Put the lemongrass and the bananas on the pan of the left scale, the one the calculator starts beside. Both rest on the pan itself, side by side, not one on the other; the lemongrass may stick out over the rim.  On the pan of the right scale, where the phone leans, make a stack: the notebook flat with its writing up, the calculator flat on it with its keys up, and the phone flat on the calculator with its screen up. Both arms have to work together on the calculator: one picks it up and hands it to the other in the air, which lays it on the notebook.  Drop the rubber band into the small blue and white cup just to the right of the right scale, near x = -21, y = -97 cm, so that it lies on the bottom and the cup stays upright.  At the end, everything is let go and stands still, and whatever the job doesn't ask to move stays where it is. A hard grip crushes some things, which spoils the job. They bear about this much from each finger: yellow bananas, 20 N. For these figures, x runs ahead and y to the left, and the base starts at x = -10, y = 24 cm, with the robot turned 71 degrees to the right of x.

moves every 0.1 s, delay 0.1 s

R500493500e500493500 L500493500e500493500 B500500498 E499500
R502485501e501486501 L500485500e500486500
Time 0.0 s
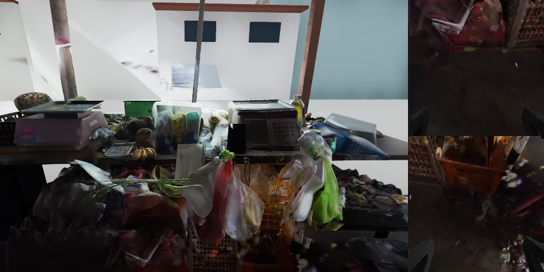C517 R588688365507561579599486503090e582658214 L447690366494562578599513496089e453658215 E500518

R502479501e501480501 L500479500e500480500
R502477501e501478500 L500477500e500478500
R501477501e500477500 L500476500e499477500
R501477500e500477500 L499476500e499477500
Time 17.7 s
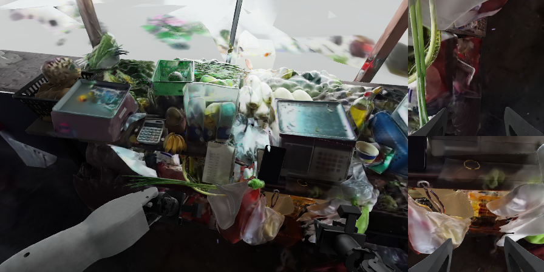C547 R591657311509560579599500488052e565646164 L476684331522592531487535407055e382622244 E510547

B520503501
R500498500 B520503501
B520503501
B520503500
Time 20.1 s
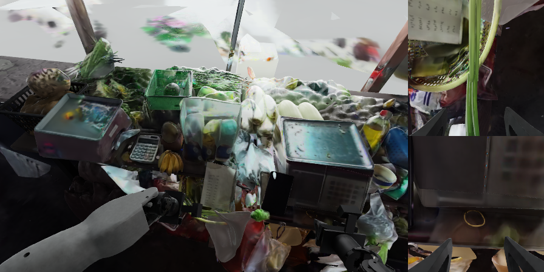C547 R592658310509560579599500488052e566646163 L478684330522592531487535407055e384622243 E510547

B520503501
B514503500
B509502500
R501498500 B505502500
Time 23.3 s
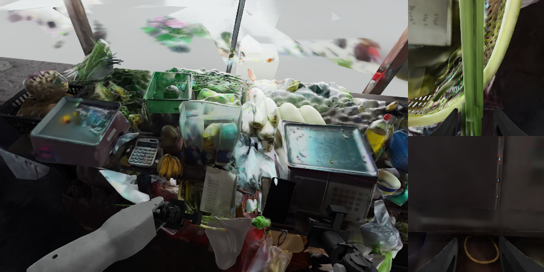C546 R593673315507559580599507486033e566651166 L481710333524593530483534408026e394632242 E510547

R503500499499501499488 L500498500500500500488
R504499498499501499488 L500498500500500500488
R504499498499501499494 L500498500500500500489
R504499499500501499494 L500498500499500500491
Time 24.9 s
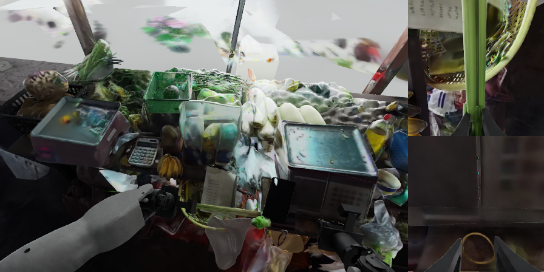C546 R598662309510562578598506483032e568650164 L475686338525589538482543412010e384623243 E510547

R502470497503498500500 L488475503504501499500
R496479501504498501500 L494487501
R494485503504498501500 L500494499
R494488503503498502500 L502497498
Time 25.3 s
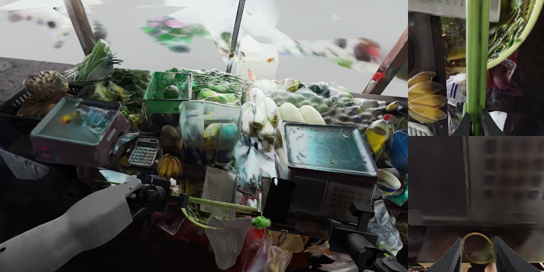C546 R600658307511562577598504482032e571649162 L471680339525587541482546413010e379618242 E510547

R494488504503498502500 L502497499
R495487504504498501500 L502497499
R496490503503499500500 L501497500
R497493502 L501497500
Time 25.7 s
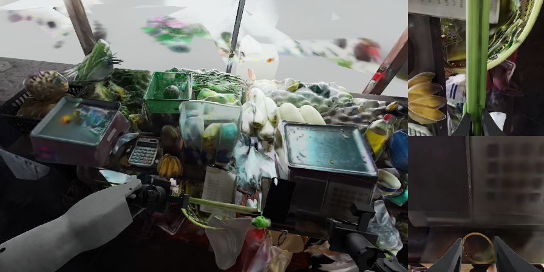C546 R600656308510561579599505484032e571649162 L471680339526587541482546413010e379618242 E510547

R498496501 L501498500
R499497501e504498499 L500498500
R499498500
R499497500
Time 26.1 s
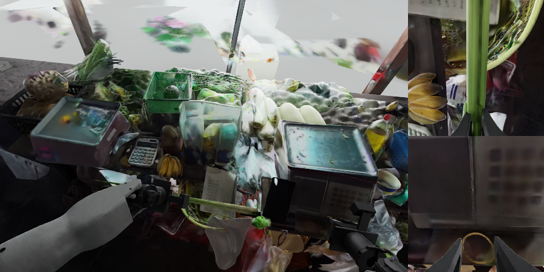C546 R599656308509560579599506485032e571649162 L472680339526587541482546413010e379618242 E510547

R500498500
L501498500
hold
hold
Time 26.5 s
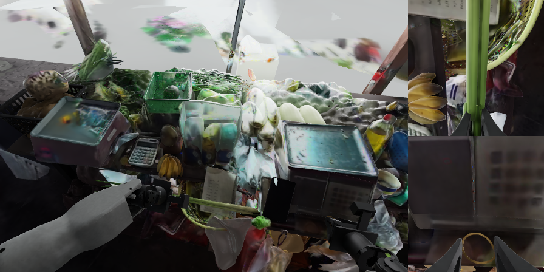C546 R599655308509560579599506484032e572649162 L472680339526587541482546413010e379617242 E510547

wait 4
R512494498 L495482506501500500500
R523490495501501498500 L490466511502500499500
R537485492501503496500 L484447518504500499500
R540483491501502496500 L479436524506500500500
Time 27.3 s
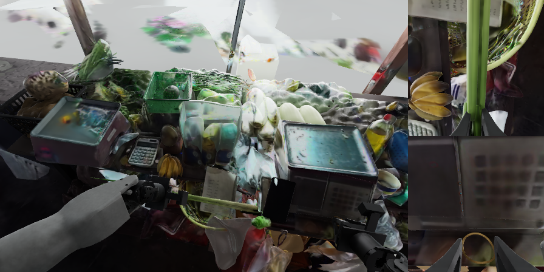C546 R607653306513559580598503482032e576648161 L469669342528586543483549414010e376613243 E510547

R542481492502502496500e532490492 L480434522505501500500
R543481491502502495500e535488491 L481436521504501499500
R542483492501502495500 L480438521504500499500
R542485494501503496500 L479439522504500500500
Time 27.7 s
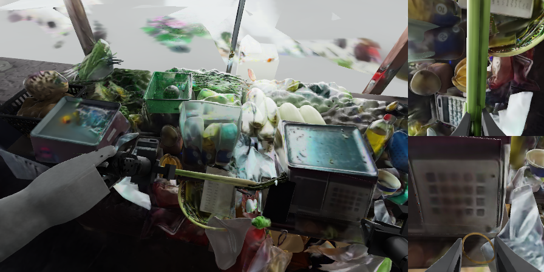C546 R625646302520556580598497478032e586646159 L462644351530582548484554418010e370602247 E510547

R535488500501502498500 L475446524504500500500
R535492503500502498500e530491503 L470451528504500500500
R535493509500502498500e534491508 L462463532
R536493513500502498500 L454471535501499500500
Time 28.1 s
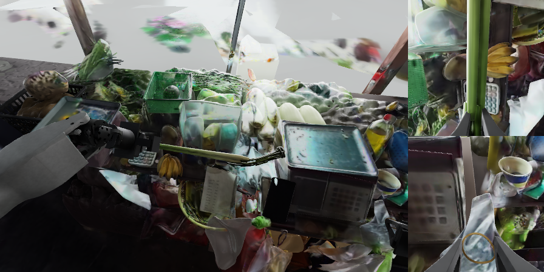C546 R637644303522556580597496477032e595644161 L452624361532579552484559421010e366592250 E510547

R533496517500503499500 L448479539
R529499520500503501500 L445485541501499501500
R526500523499503501500e528495523 L443488543501498501500
R526502526499502501500e532492523 L444486543
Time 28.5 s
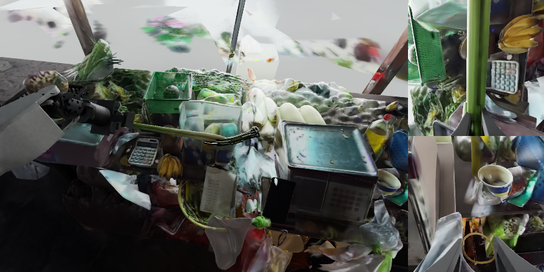C546 R649645310525556579596497471032e604644168 L432619377531579553483560422010e365588253 E510547

R526502528498501501500 L444485543502499499500
R527501529499503501500 L444484543
R522503530499502502500 L444488541
R522505530499502502500e526491528 L443490539
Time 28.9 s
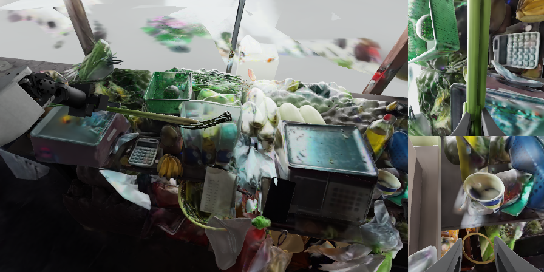C546 R658648321526558577595497470032e613642179 L410615393532578554483561422010e367588259 E510547

R526504529499503502500e529487527 L442493537
R529500529499503501500 L441495535
R527499528 L441497532
R521502528499502501500e519489528 L444499528
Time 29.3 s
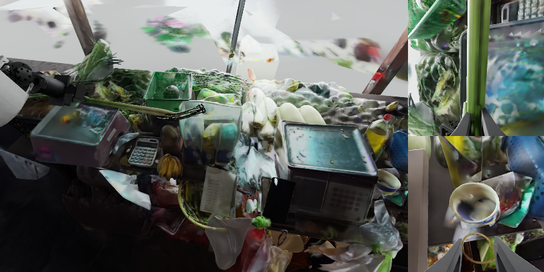C546 R668650332528560575594499466032e621640189 L387616405531579553483560422010e372590268 E510547

R513501517e519487514 L463498519
R513499513 L467498517
R511496507 L476497513
R508502511500501501500 L470499514
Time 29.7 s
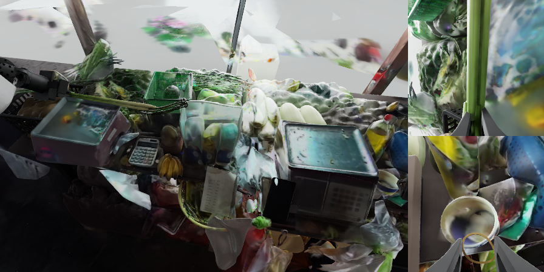C546 R673653338528562574594499465032e627636195 L371617412531578554483560422010e378589278 E510547

R504501508e513489504 L475499512
R504503511e516487505 L466501517
R508502511 L459504520
R511504512 L468509517e526481537
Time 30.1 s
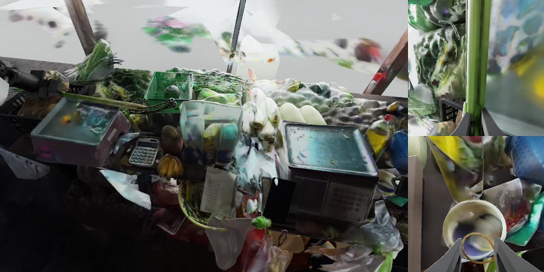C546 R673656341527562574594500465032e630635198 L361619416531579553483560422010e383587286 E510547

R505503514 L477514514e523484531
R501506514e509491511 L489518509e516491520
R503506513e511490510 L498519504
R505503509 L502514502
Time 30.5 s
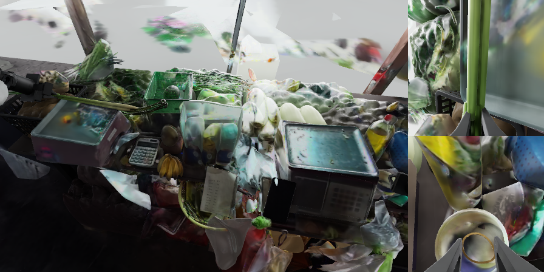C546 R672661347526563574594501466032e632633202 L356625420532577555484562423010e389583294 E510547

R509497508 L500515499
R504497505 L499510498
R501498502e504495502 L499506498
R500497501e504495500 L499503498
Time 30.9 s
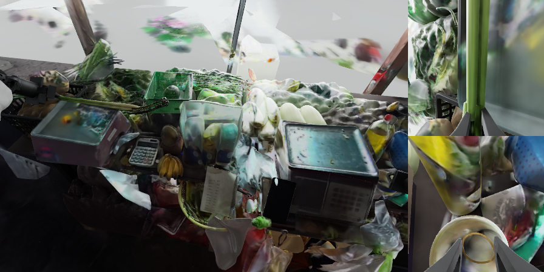C546 R674660349527561574594500465032e633632204 L356628420532577556485562423010e390584295 E510547

R501497500 L499503498
R502497500 L499503498
R501497501 L499503498
R500498501 L500502498
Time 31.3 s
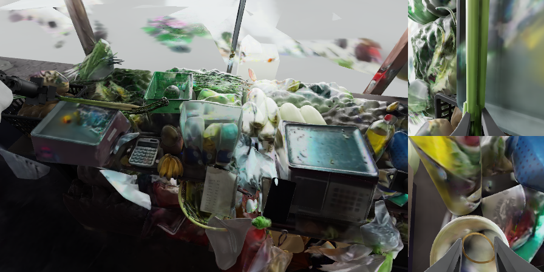C546 R673658352527562574594500465032e633629206 L354626423532577556485562423010e389582297 E510547

hold
hold
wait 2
R502498499 L499499499500500500522
R503498497 L499498500500500500522
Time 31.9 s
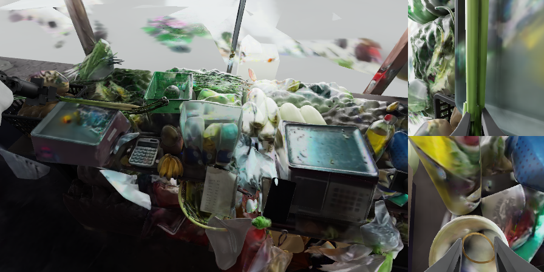C546 R673658351527562574594500465032e633629206 L354627422532577555485561423017e389582297 E510547

R503498497 L500496501501500499514
R502498499 L501495501
R501498500500500500514e509490498 L497488494
R500499499499500500513e510489498 L492479488
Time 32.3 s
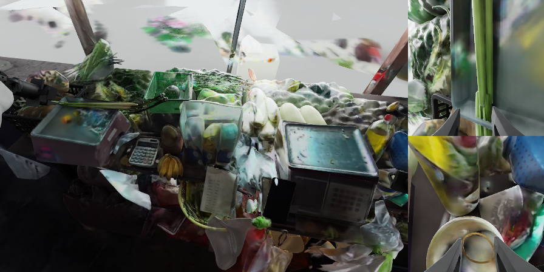C546 R673657352527561574594502465035e634628206 L356626422533577554484561423031e387583295 E510547

R503497499499500499509 L499474480
R504495499 L506473475501498501500
L537479472502498501500e455505438
R498500500 L551486473e459502439
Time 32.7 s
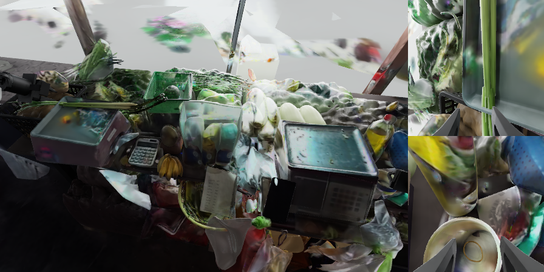C546 R675657351528561574594500465044e636626205 L356618417532576557486563424031e380584285 E510547

R498499500e509490498 L558489474502499501500e464498445
R498495498e511488495 L567490474e467495448
R503491497 L562492475502500501500e472493456
R504487496 L570491473503500501500e474489458
